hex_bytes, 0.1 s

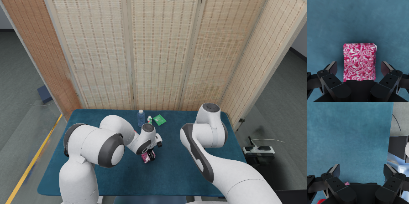R 257 797 444, 3 100 0, 2 0 -100, 85. L -11 1069 532, 0 100 0, 43 0 -90, 85. Camera 1100, 2 71 71, 100 -2 0

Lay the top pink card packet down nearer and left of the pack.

800800800800800800000800800800800800800787
